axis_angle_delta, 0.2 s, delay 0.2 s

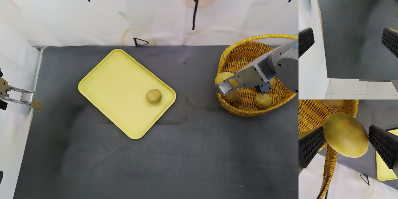R 522 -140 153, 20 20 -96, -63 78 3, 59. L 407 410 186, -2 2 -100, 3 -100 -2, 91. Camera 262 -3 768, 30 12 -95, 9 -99 -9

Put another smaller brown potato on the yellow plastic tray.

right position: -2.1 8.6 -3.0; rotation: 0.26 0.18 0.95 9.1; gripper: 1.8
left position: 0.0 0.0 0.0
